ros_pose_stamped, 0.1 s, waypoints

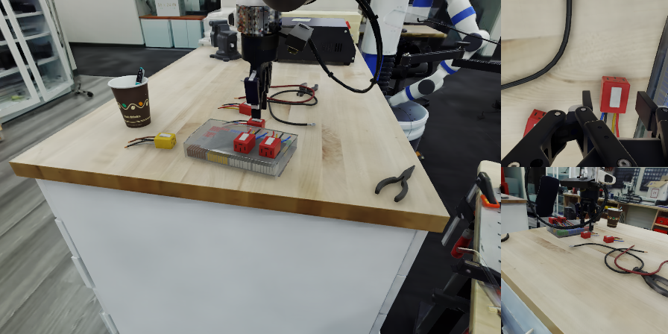R 625 100 52, 0 -3 -100, -32 95 -3, 48. Camera 279 625 312, 48 -68 -56, -82 -58 0
pose: {position: {x: 0.6245, y: 0.0996, z: 0.0524}, orientation: {x: 0.161, y: -0.987, z: 0.016, w: 0.004}}
gripper: {position: 0.0484}

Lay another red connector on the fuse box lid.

pose: {position: {x: 0.6286, y: 0.1055, z: 0.0455}, orientation: {x: 0.139, y: -0.990, z: 0.000, w: -0.002}}
gripper: {position: 0.0482}
